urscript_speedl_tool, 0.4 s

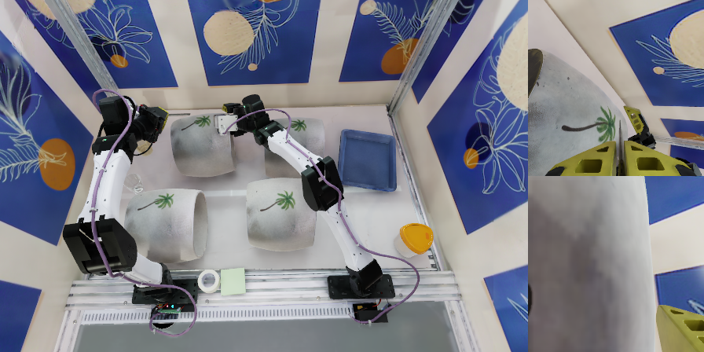R -161 805 720, -74 36 57, 3 -82 57, 48. L -320 672 610, 33 46 82, 44 -85 30, 3. Camera 988, -2 86 50, 100 2 0

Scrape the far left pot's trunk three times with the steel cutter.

speedl(in_tool([0.001, 0.003, 0.001, 0.00, -0.01, -0.01]), a=5) # right
rq_move(126) # right
speedl(in_tool([0.001, -0.002, 0.001, -0.01, 0.00, 0.00]), a=5) # left
rq_move(255) # left
